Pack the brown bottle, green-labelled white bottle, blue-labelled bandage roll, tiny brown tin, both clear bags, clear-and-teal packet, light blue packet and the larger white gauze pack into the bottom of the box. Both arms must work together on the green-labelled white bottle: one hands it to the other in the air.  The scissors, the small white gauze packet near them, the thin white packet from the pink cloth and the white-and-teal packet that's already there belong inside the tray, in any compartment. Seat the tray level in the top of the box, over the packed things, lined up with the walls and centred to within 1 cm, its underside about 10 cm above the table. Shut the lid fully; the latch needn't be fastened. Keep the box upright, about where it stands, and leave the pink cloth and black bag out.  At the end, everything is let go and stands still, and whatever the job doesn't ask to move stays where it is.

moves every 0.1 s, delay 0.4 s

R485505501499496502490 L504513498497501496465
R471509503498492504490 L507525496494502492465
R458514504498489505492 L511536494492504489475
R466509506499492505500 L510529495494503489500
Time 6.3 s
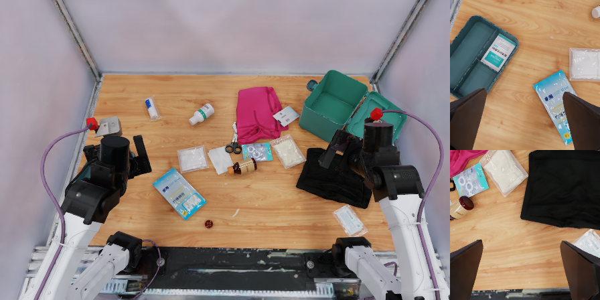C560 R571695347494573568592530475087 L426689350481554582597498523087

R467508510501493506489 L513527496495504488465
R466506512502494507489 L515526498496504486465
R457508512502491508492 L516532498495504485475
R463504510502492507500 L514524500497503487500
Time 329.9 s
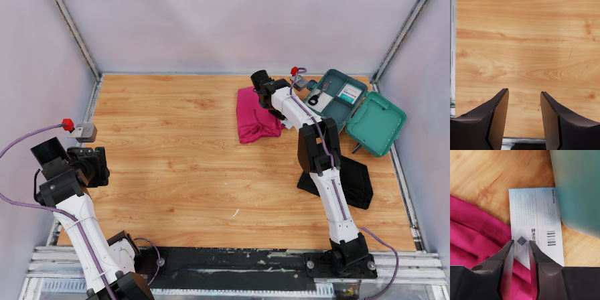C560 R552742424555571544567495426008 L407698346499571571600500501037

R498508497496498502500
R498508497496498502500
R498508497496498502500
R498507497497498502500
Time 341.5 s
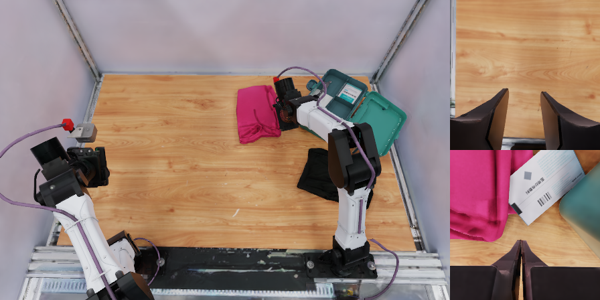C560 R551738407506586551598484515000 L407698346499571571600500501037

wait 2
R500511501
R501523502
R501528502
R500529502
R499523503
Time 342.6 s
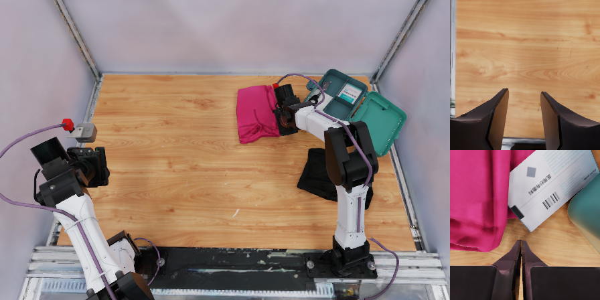C560 R552747406507586550598484515000 L407698346499571571600500501037

R500512497
R500510495497500499500
R501508495497500499500
R501505495497500499500
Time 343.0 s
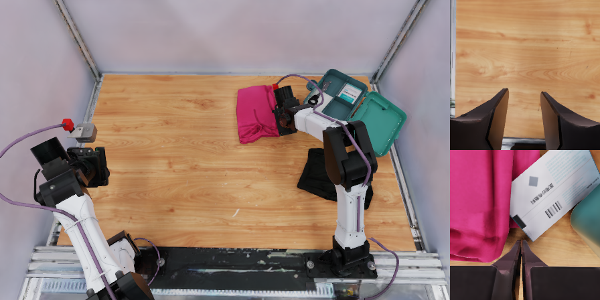C560 R551747408506584553598484514000 L407698346499571571600500501037

R501503495497500499500
R501503495497500499500
R501502495497500499500
R501502498497500499500
R501502502497500499500
R503502505497501497500
R505502508497502495500
R509502508498504491500
R514501506499506487500
R518501503499507485500
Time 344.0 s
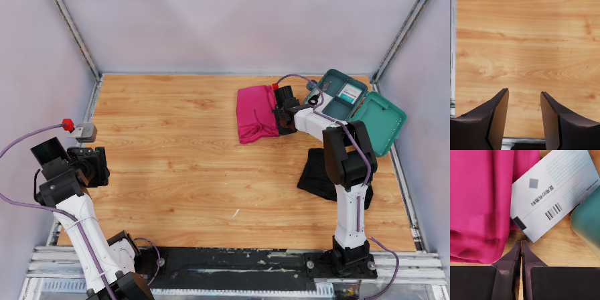C560 R551747409506584554598484515000 L407698346499571571600500501037

R520502500498507485500
R521502499498506485500
R522501498498505486500
R520501497498505486500
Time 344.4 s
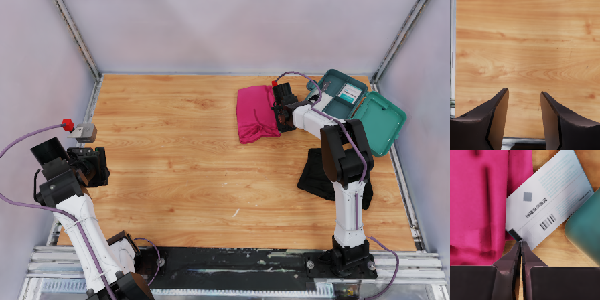C560 R552747412511583554597480512000 L407698346499571571600500501037

R520502497498504487500
R515501497498504489500
R512501497498503491500
R509500497497503493500
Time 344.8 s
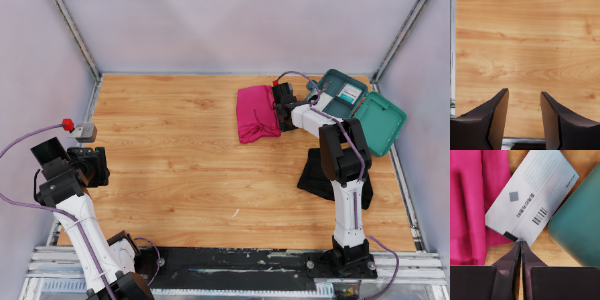C560 R557747413521581554595471508000 L407698346499571571600500501037

R506500497497502494500
R503490495497502495500
R501481493498502495500
R499467492498502495500
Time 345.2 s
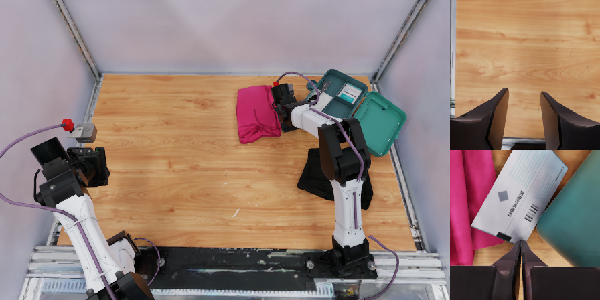C560 R560747413527580554593465506000 L407698346499571571600500501037

R498452494500502496500
R501433486504506499500
R504418478509510502500
R505426480510510503500
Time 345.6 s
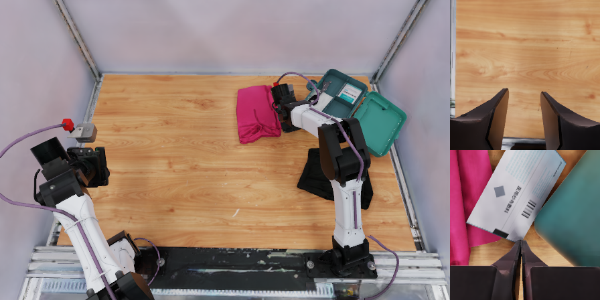C560 R561747411529581552593463507000 L407698346499571571600500501037

R508427476513514505500
R511438469512516505500
R511448475511518506500
R509446488514518508500
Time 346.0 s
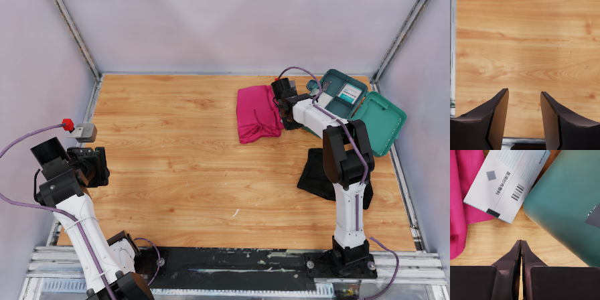C560 R561735408530581551593463505000 L407698346499571571600500501037

R505449511518516508500
R502453527519514507500
R499453537520512507500
R499456545521511507500
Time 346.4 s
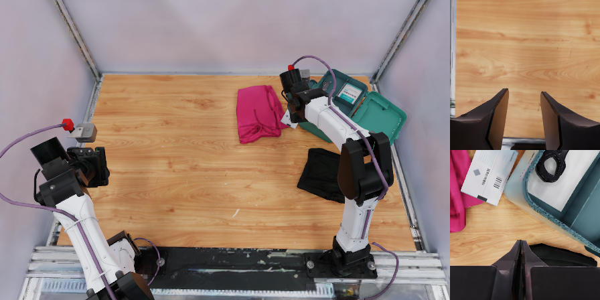C560 R563717403530576557595471488000 L407698346499571571600500501037

R500464548520511506500
R500470549519511506500
R500475538516509505500
R499474539516509505500
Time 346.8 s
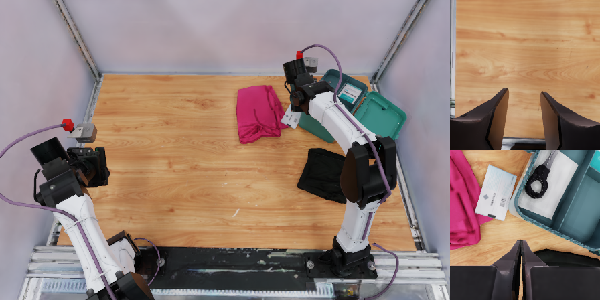C560 R561707409530570565595480478000 L407698346499571571600500501037

R499472542517510506500
R499471543518510506500
R500481544516510506500
R501489542514511506500
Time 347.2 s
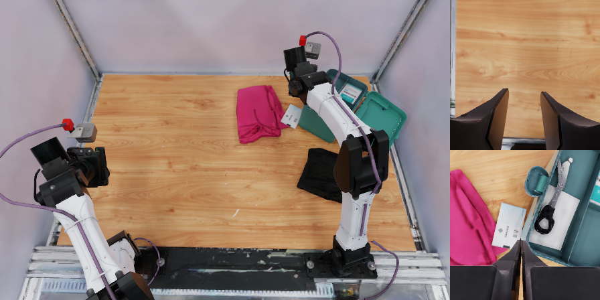C560 R560703421530563572595487471000 L407698346499571571600500501037

R500500542511511506500
R500510538509511505500
R501522526503510504500
R502528518500509503500
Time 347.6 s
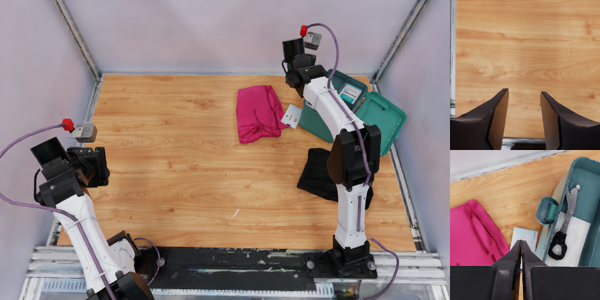C560 R559700433531556577594495466000 L407698346499571571600500501037

R503523512500509502500
R505525506497508501500
R506527503495508501500
R505529502494507501500
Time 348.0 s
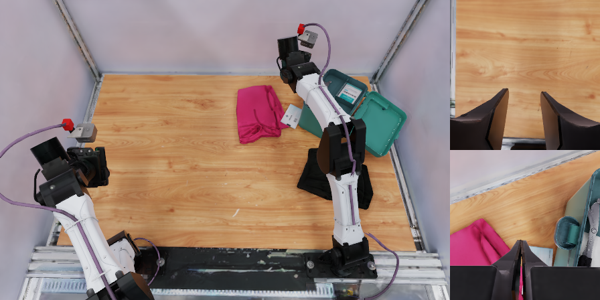C560 R558708443533555577592500460000 L407698346499571571600500501037

R506524500495507500500
R505524498494506500500
R504518498495506500500
R503512500497505500500
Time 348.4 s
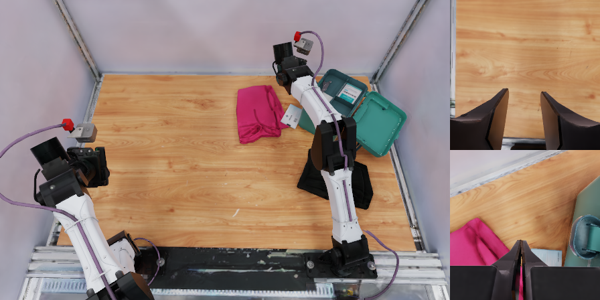C560 R557721446535560572590499457000 L407698346499571571600500501037

R504511499497505500500
R504509497497505500500
R504506499498505500500
R504504498499505500500
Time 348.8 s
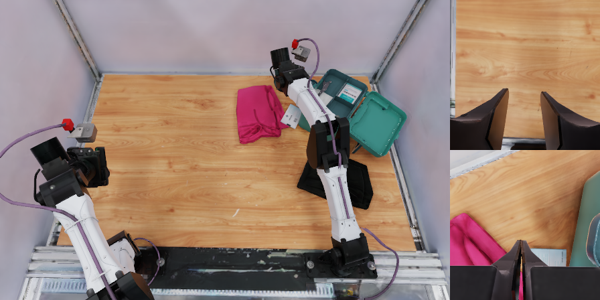C560 R558730446537565567589495455000 L407698346499571571600500501037

R504504498499504500500
R503503498499504500500
R503505499499504500500
R503505499499504500500
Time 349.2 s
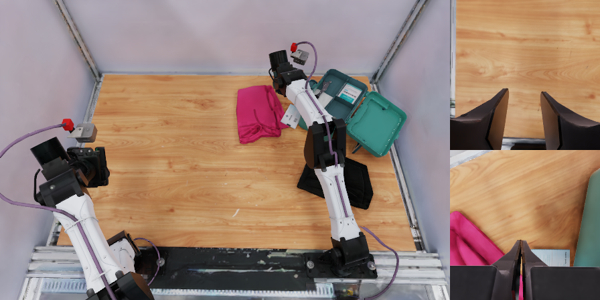C560 R558734446537567564589494455000 L407698346499571571600500501037

R503502498499504500500
R503497498500504500500
R503492499501504500500
R503491500502503500500
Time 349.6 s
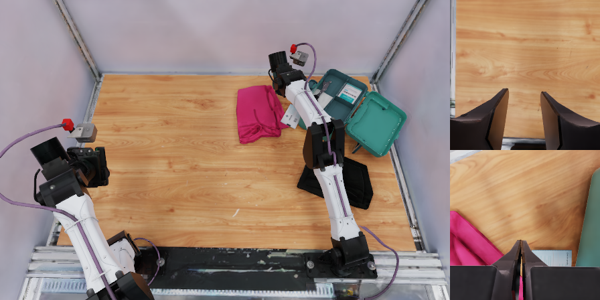C560 R558736446538568563589493454000 L407698346499571571600500501037

R503492500502503500500
R503493500502503500500
R503493500502503500500
R503493500502503500500
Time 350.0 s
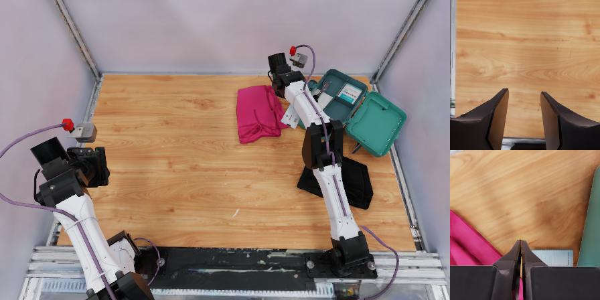C560 R558738445538569562589492454000 L407698346499571571600500501037

R503493500502503500500
R502493500502503500500
R502493500501503500500
R503493500501503500500
R503493499501503499500
R503496499
R503498498
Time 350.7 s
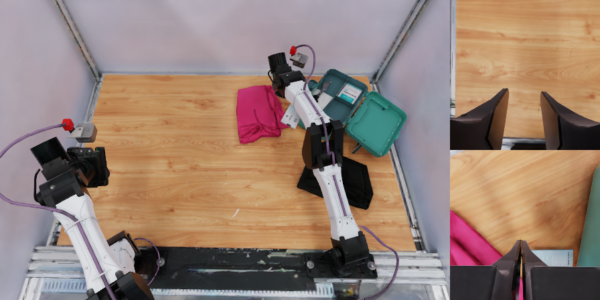C560 R558738445538569562588492454000 L407698346499571571600500501037

R503498498
R503498498
R503498498
R503498498
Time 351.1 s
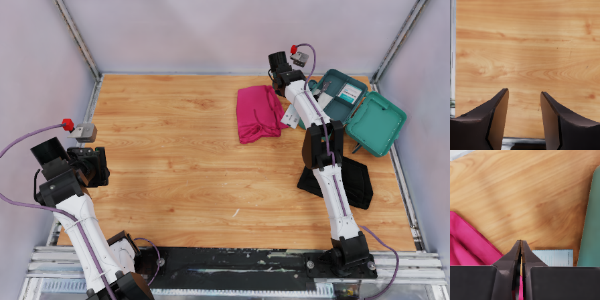C560 R558737446538569562588493453000 L407698346499571571600500501037

R502498499
R502498500
hold
hold
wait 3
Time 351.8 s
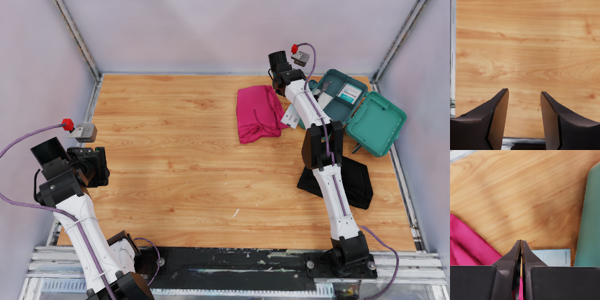C560 R559736445540568562587493451000 L407698346499571571600500501037

hold
hold
hold
R499498500
hold
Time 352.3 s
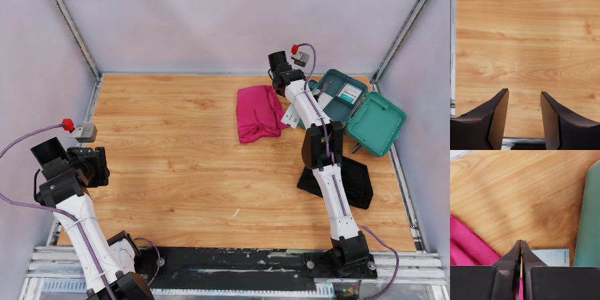C560 R559736445540568561587492451000 L407698346499571571600500501037

R506501497498500495500
R514503494496500489500
R514503493496500489500
R512504494495499490500
R508508494495498493500
R505509496496498495500
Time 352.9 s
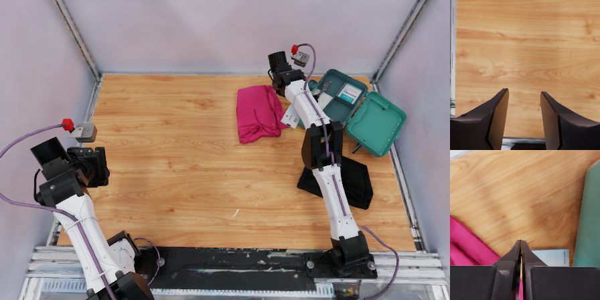C560 R560736445542568561586491451000 L407698346499571571600500501037

R503518497497498496500
R502526497497498497500
R501529498497498497500
R500521501
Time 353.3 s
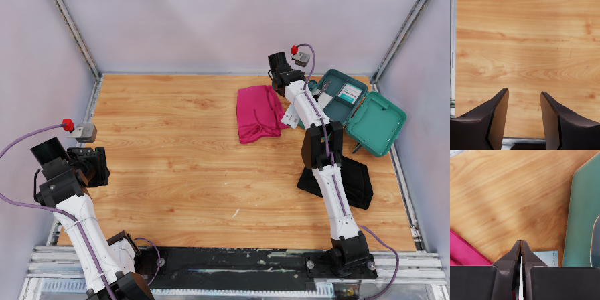C560 R562736444547566559585485450000 L407698346499571571600500501037

R499514505502498499500
R500519503
R500520502
R500520502
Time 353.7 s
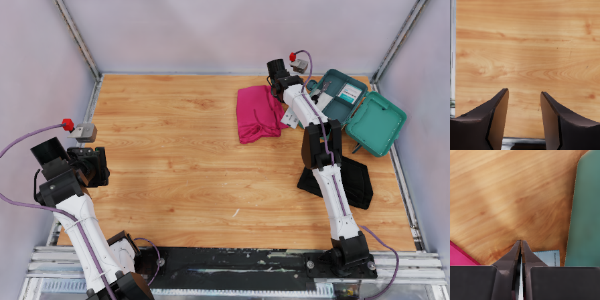C560 R563744442548567556585481451000 L407698346499571571600500501037

R499520499499497499500
R500521497497497499500
R499521494496497499500
R499521491493496500500
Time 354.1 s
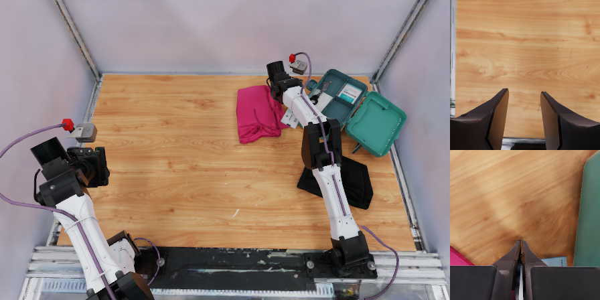C560 R563746444548565559585483450000 L407698346499571571600500501037

R499521491493496500500
R498516490492496500500
R498512489492496500500
R498508489492496500500
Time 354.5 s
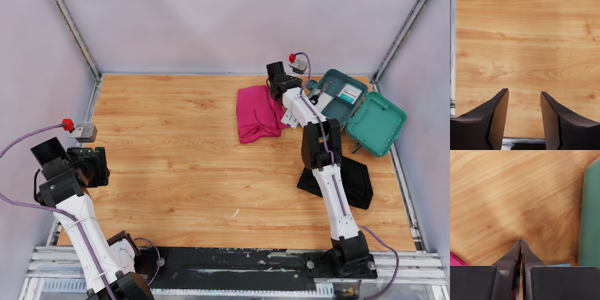C560 R563746446550562561584484448000 L407698346499571571600500501037

R499504489492496500500
R499504489492496500500
R498504489492496500500
R498504490493496500500
R498504491493496500500
R498504492494496500500
R498504492494496500500
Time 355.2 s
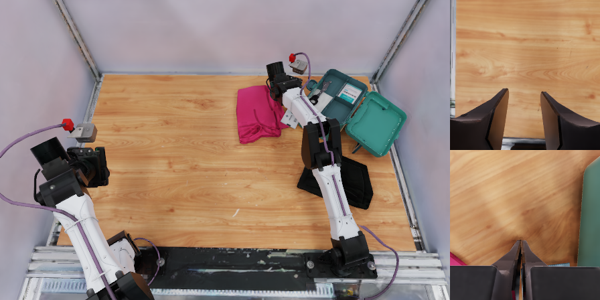C560 R564746446550562561584483448000 L407698346499571571600500501037

R497504492494496500500
R498504492494496500500
R498504492494496500500
R498504492494496500500
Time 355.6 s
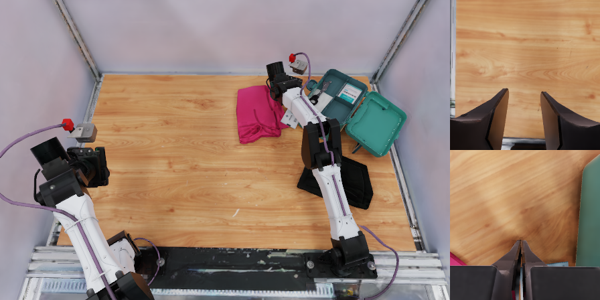C560 R564746445550562560584483448000 L407698346499571571600500501037

R498504492494496500500
R498504492494496500500
R498504493494496501500
R495505488494497504500
R493505485494497507500
R491505482494497508500
R490505481494497508500
R489505483494497508500
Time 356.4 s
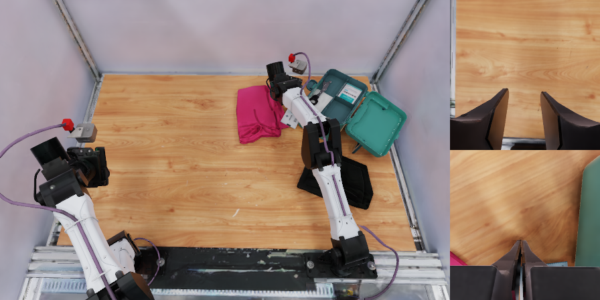C560 R564746445550563560584482450000 L407698346499571571600500501037

R488505483494497507500
R489505483493497505500
R489505481492497503500
R491505480491496500500
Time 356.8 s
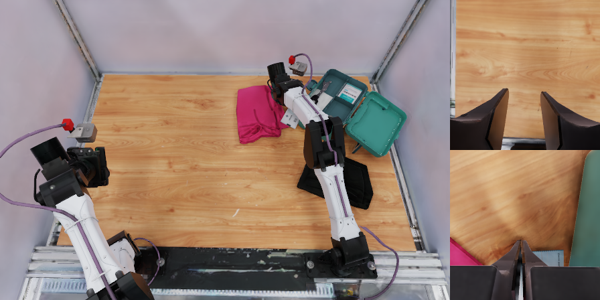C560 R562746441545568558587482453000 L407698346499571571600500501037

R491505478489495498500
R491505475488493496500
R491505474488491494500
R492504479490492495500
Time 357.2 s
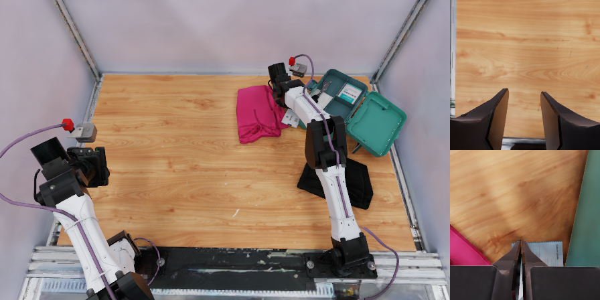C560 R561746438542572556588482456000 L407698346499571571600500501037

R493504480491492495500
R495504483493492496500
R496504483493492496500
R496504483494491496500
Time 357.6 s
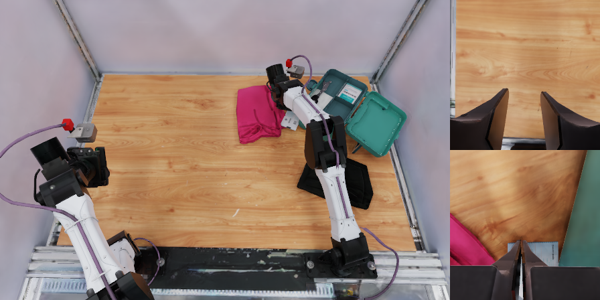C560 R560746434543574553589476461000 L407698346499571571600500501037

R495504487495491496500
R494504487496490496500
R494504491497492498500
R494504494498495499500
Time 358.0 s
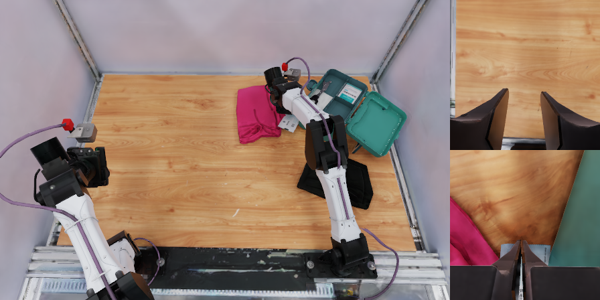C560 R560746430543575550590470469000 L407698346499571571600500501037

R494503496499497500500
R494503497
R494503497
R495503497
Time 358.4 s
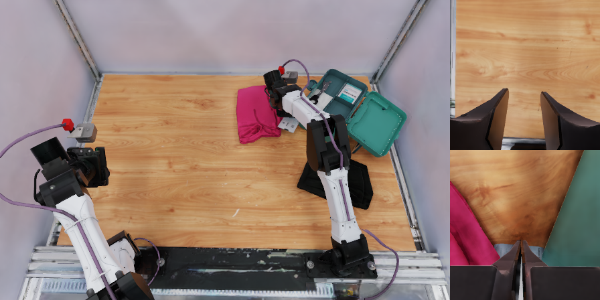C560 R560746427542575551591465477000 L407698346499571571600500501037

R494503497
R494503497
R494503497
R495503497
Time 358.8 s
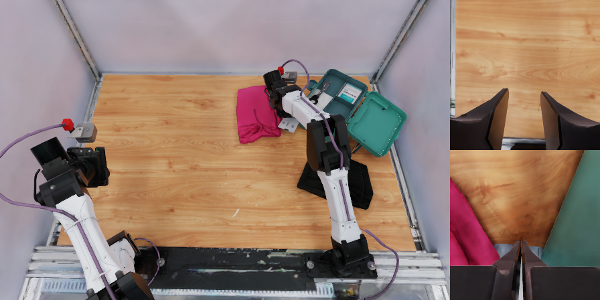C560 R560746427542575551591464478000 L407698346499571571600500501037

R494503497
R495503497
R495503497
R495503497
R495503497
R495503497
R495503497
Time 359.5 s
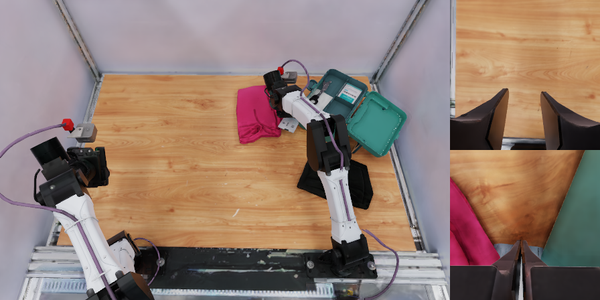C560 R560746427542575551591464478000 L407698346499571571600500501037

R495503498
R496503499
R496503499
R496503499
R498500503
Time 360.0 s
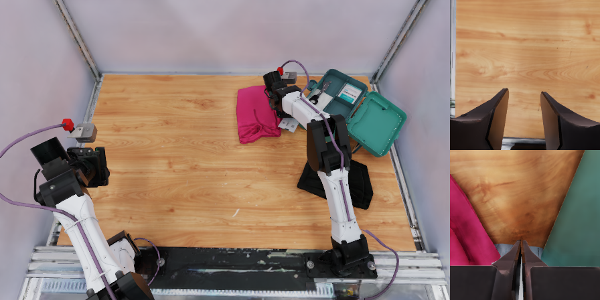C560 R560746426542575551591464478000 L407698346499571571600500501037

R500496508
R500487510
R500478513
R500468513
R501460511503501500500
R500457505506504503515
R498457499508507506515
